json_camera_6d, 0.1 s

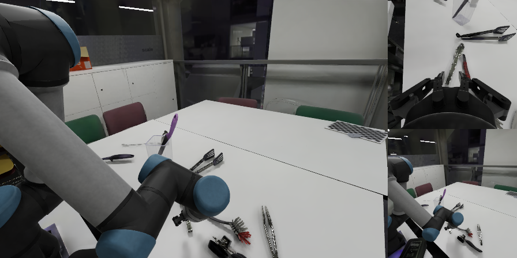R -16 281 614, -19 52 84, 83 -38 42, 39. Camera 587, -6 -91 -41
{"arm": {"position": [-0.016, 0.281, 0.614], "rotation": [-0.533, -0.769, 0.354, 0.825, -0.378, 0.420], "gripper": 0.039}}

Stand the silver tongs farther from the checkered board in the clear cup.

{"arm": {"position": [-0.011, 0.300, 0.578], "rotation": [-0.222, -0.897, 0.382, 0.969, -0.159, 0.190], "gripper": 0.039}}
